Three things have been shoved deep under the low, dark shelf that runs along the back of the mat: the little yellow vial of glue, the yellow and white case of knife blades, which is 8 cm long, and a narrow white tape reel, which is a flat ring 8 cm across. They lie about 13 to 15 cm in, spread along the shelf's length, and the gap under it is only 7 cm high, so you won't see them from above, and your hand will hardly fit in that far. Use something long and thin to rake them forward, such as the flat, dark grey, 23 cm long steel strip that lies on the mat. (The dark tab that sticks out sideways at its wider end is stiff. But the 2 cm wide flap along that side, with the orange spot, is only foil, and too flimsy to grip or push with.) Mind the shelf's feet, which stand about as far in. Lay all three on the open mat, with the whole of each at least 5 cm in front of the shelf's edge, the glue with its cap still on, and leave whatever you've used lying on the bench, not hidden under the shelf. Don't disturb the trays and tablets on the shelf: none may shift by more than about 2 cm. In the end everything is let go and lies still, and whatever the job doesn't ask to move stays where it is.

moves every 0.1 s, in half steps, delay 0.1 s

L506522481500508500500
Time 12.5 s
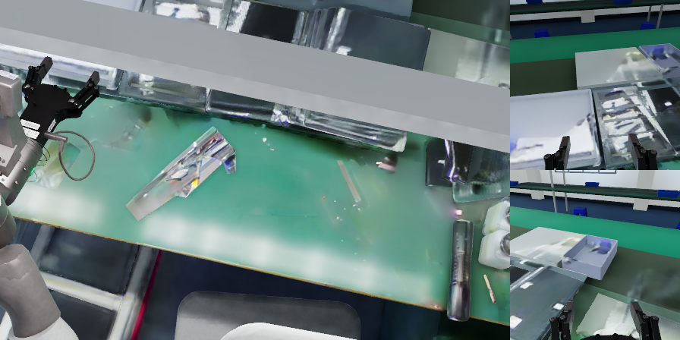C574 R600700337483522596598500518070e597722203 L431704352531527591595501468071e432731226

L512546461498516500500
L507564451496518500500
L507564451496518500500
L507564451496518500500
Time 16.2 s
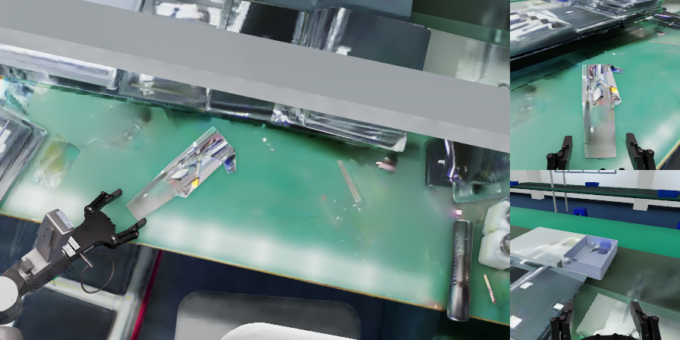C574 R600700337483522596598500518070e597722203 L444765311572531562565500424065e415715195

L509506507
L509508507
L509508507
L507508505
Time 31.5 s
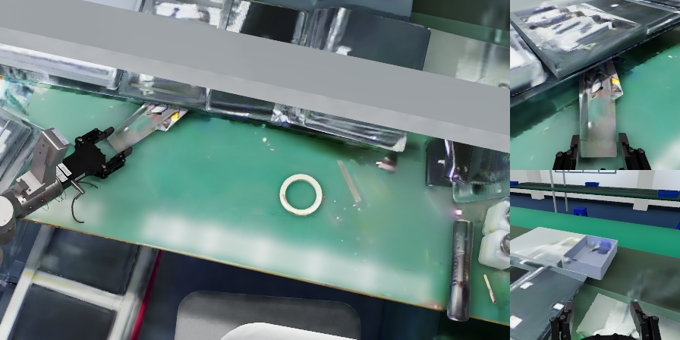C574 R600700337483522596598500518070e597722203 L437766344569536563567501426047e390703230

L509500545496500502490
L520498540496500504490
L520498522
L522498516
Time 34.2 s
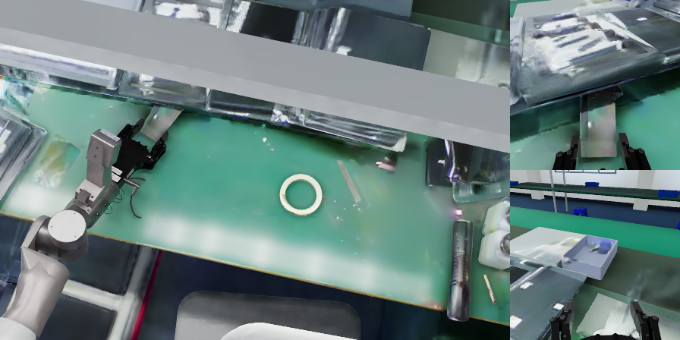C574 R600700337483522596598500518070e597722203 L453766350545532583587501452047e401715223

L553500507500470498490
L556500520500470496490
L554500539502476496490
L548500553502482498490e580544534
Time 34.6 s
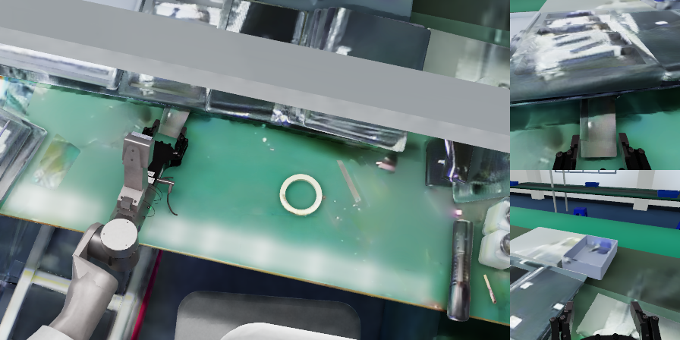C574 R600700337483522596598500518070e597722203 L462767353526533591596501472047e412723221

L529504549502488498490e558530532
L516500537502494498490
L502502520494498503490
L503502508488500505490
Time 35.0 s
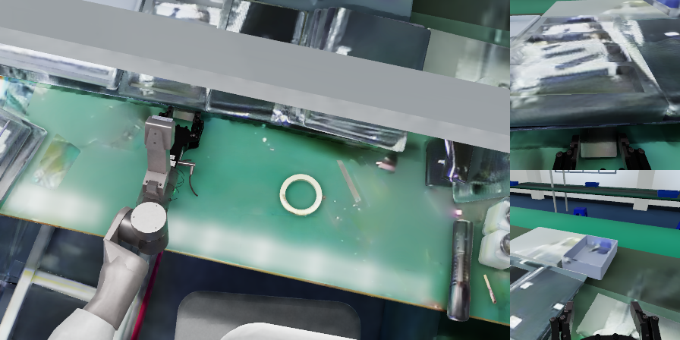C574 R600700337483522596598500518070e597722203 L467768360520531593598500479047e422728227

L500498504490500503490
L498496504492500501490
L495498490494500501490
L490498479494500503490
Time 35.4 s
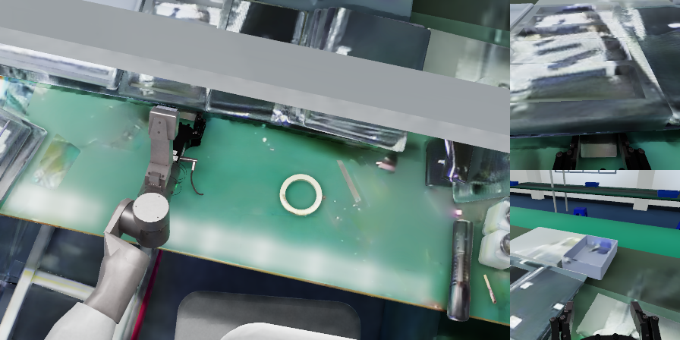C574 R600700337483522596598500518070e597722203 L468769361520539590598500478047e422728229

L485502455
L482502438
L480504426496502500490
L480502426
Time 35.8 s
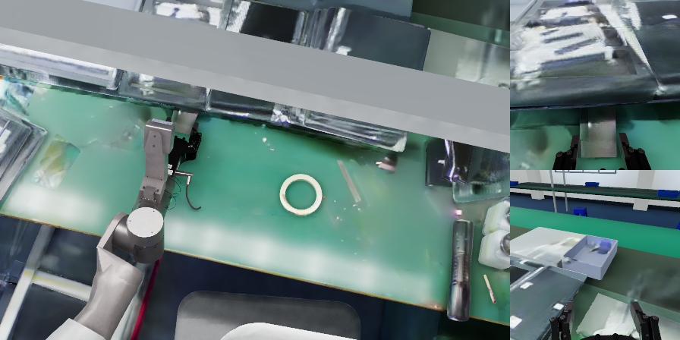C574 R600700337483522596598500518070e597722203 L465769352520542589598501478047e419726221

L481500436e484480439
L481502434e488476437
L481502428
L483502433498502500490
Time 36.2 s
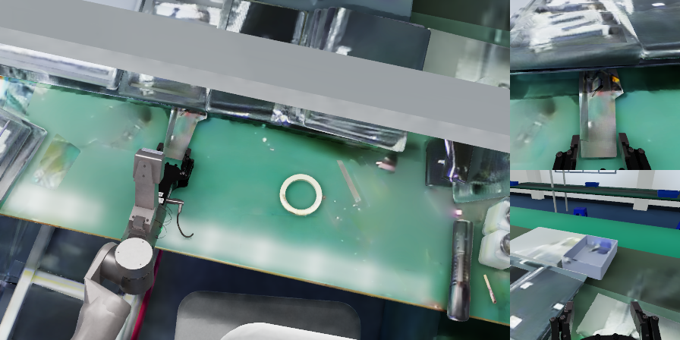C574 R600700337483522596598500518070e597722203 L462768338520543588597501477047e414721210

L481502434
L479500430
L483504433
L481502434496500502490
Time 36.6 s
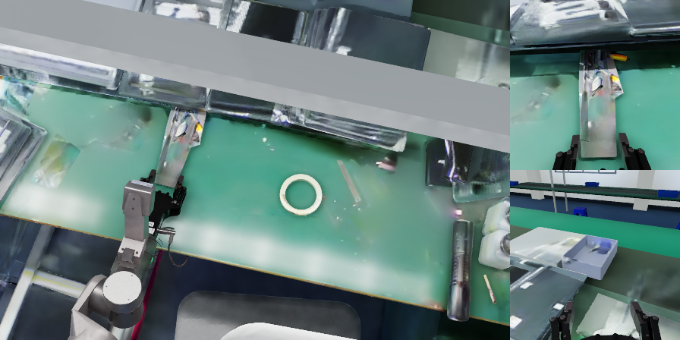C574 R600700337483522596598500518070e597722203 L459769325521543588597500476047e410714199

L481500430
L483500433e491454451
L483502431498502500490e493452450
L481502430
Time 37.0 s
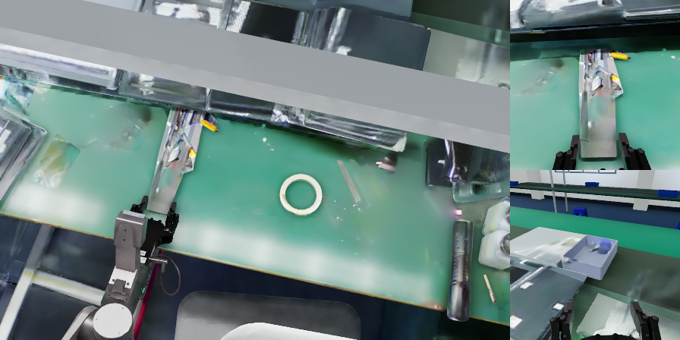C574 R600700337483522596598500518070e597722203 L456768314521544587597501476047e407706191

L481504434
L484502439496502502490
L486500445
L487500453
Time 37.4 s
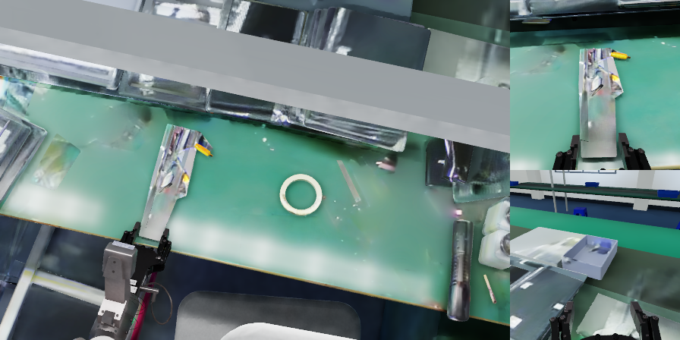C574 R600700337483522596598500518070e597722203 L453768301522545587597501475047e405697184

L491500471
L492500477
L494498479498500500490
L494498483
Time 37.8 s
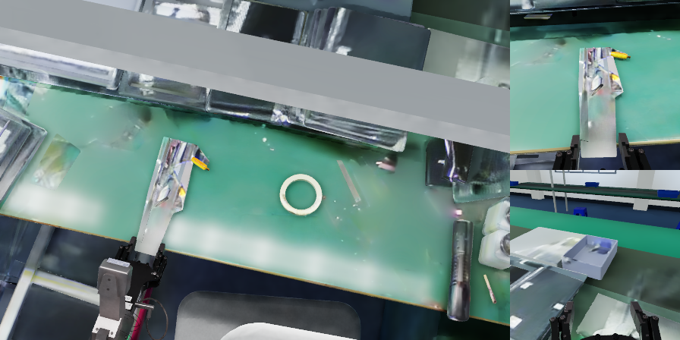C574 R600700337483522596598500518070e597722203 L451768294522546586597501475047e404691181

L496490500496500500490
L495484513494500503490
L491480515506500499490
L489482511519500494490
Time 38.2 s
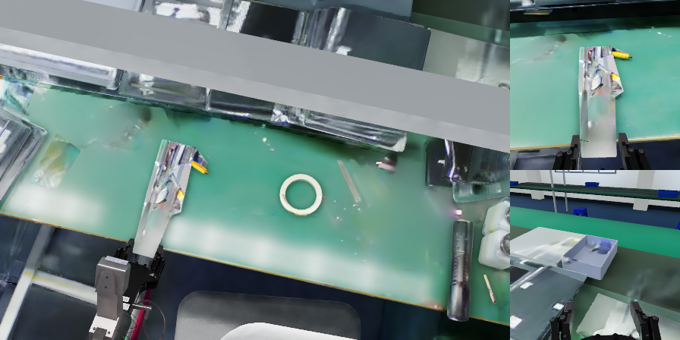C574 R600700337483522596598500518070e597722203 L451766294522547585597501475047e403689181

L490498503514500497490e513506493
L494506499e511504493
hold
hold
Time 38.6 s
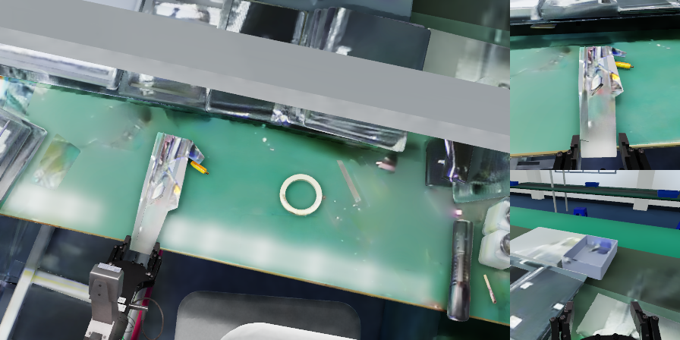C574 R600700337483522596598500518070e597722203 L449765295523541588597500475047e404689180

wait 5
L484500516500498500490
L465500532500496500490
L451500547500492502490
L447500552500492502490
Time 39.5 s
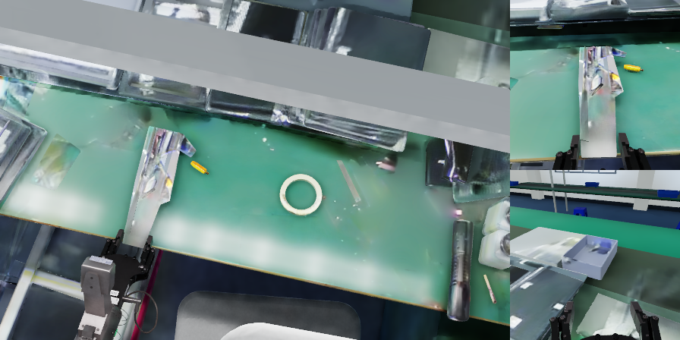C574 R600700337483522596598500518070e597722203 L446765298521540589597500477047e404690181

L455498547500494500490
L455498551500494500490
L453500555500492500490
L454498557502492502490e504532522
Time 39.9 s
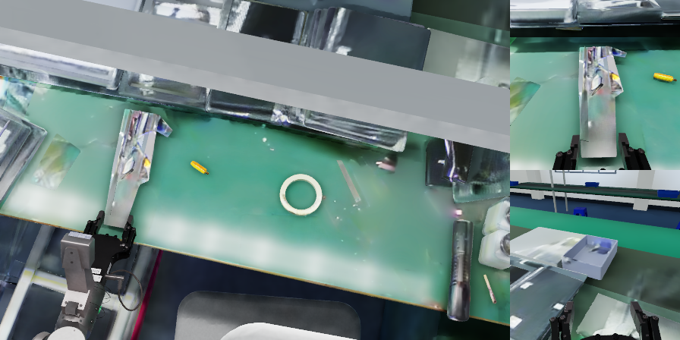C574 R600700337483522596598500518070e597722203 L435766308516541590599499483047e402694185

L458498559502494502490e506534523
L456500563500492500490
L456500563500492500490
L462498564502494500490
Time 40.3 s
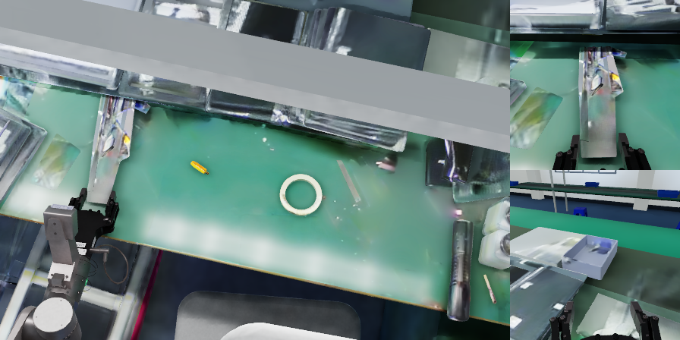C574 R600700337483522596598500518070e597722203 L428766318512541590599500487047e403700189

L465498568502494500490
L465498570502494502490
L480498544
L487500546500496500490
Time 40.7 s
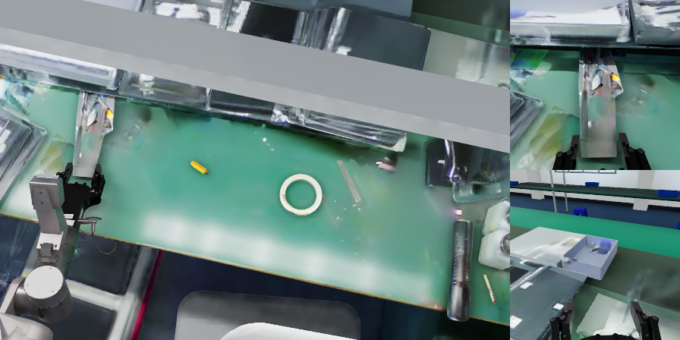C574 R600700337483522596598500518070e597722203 L420766331507540591600500492047e402707198

L484506558
L477500573502496500490
L485498548e511526533
L493500547500498500490e514526535
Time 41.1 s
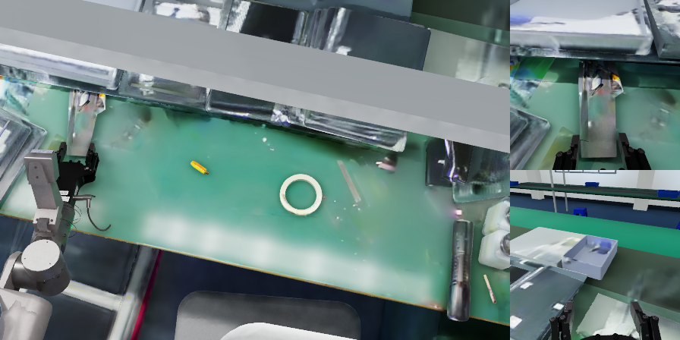C574 R600700337483522596598500518070e597722203 L416767342505540591600500495047e402712206

L492504561500496498490
L488500578
L495500549
L499500548
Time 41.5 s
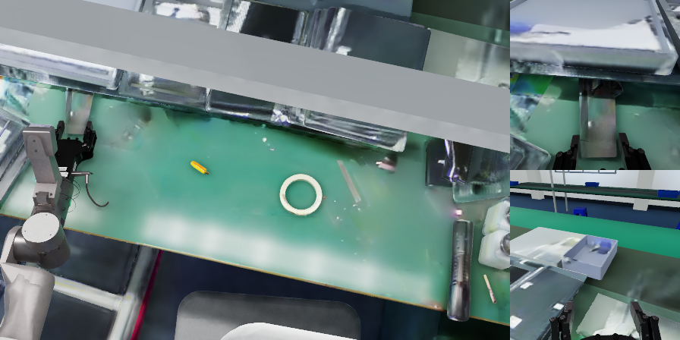C574 R600700337483522596598500518070e597722203 L413767354503540592600500497047e405717216

L504506562500498500490
L504500556
L504498542
L503502534
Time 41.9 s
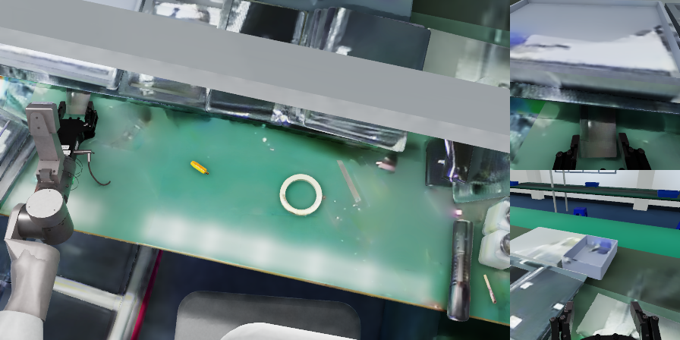C574 R600700337483522596598500518070e597722203 L414767363502539592600500498047e407720224

L504504520492500501490
L505504508486500501490
L504500504488500501490
L506496503492502501490
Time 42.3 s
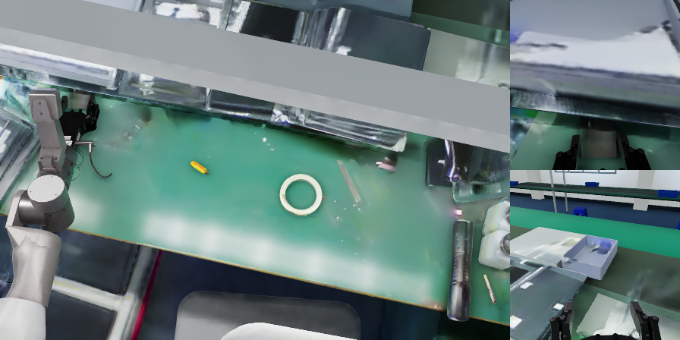C574 R600700337483522596598500518070e597722203 L414769367501545589600500498047e407720229

L509500491494504501490
L512502479494506501490e498498484
L516504458496510500490e490492465
L514504444496512500490
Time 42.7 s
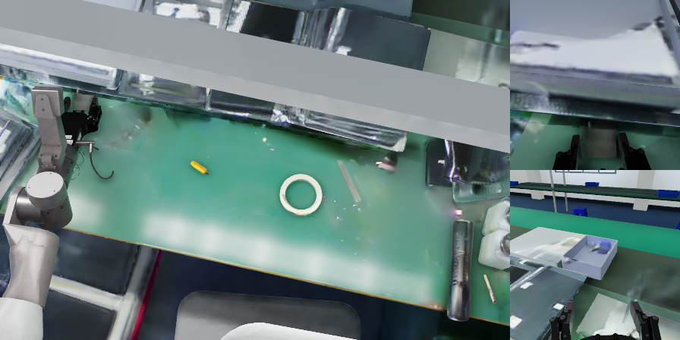C574 R600700337483522596598500518070e597722203 L416768365504549587600501495047e406719227

L511506431496516502490
L506502423498520502490
L500504444498514500490
L496504444498514500490
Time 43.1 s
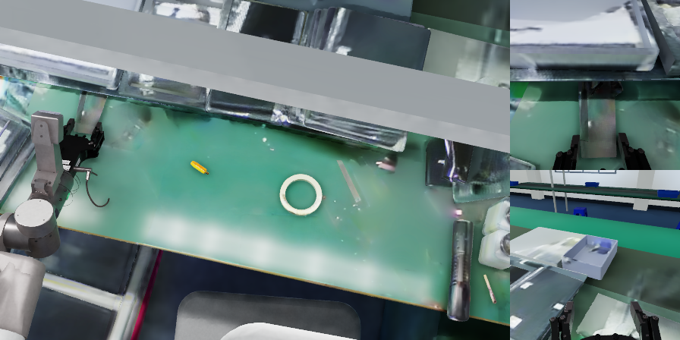C574 R600700337483522596598500518070e597722203 L418769352514550586599501484047e401714217

L497502434498518500490
L494506444496512502490
L490506445496512502490e490472461
L493500434498516500490e489464453
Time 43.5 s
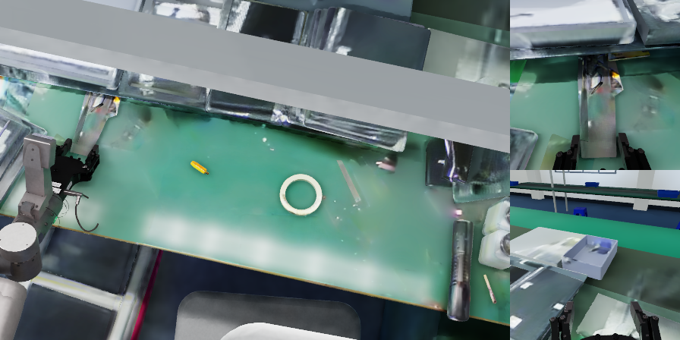C574 R600700337483522596598500518070e597722203 L418769342522550583596501474047e396707210

L488504445498512500490
L488504443498512502490
L487500435500514502490
L488504443498510500490
